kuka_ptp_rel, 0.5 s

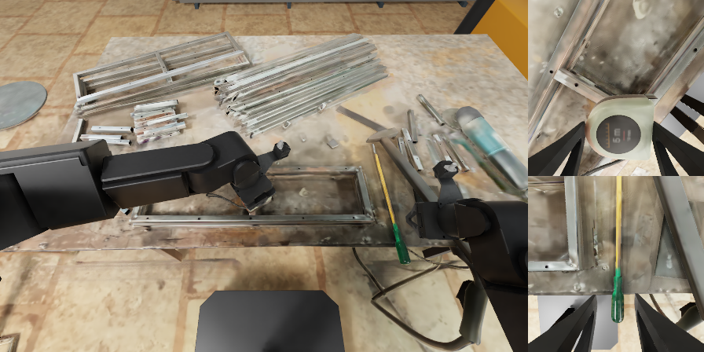R joints 16 27 -2 -120 -25 -11 82, 390 -310 111, 35 1 -94, 1 -100 0, 37. L joints 48 -28 -84 103 53 19 -74, 462 47 101, 9 -15 -98, -83 -56 1, 65. Torso joints 0. Base. Camera 219 24 592, 50 0 -87, 0 -100 0

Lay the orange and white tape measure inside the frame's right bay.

R: GRIP(38.1)
L: PTP_REL {A1 5.07, A2 9.07, A3 -5.24, A4 -7.89, A5 3.19, A6 -4.75, A7 1.54}
L: GRIP(24.4)
SET_base({forward 0.0, left 0.0, turn_left 0.05})
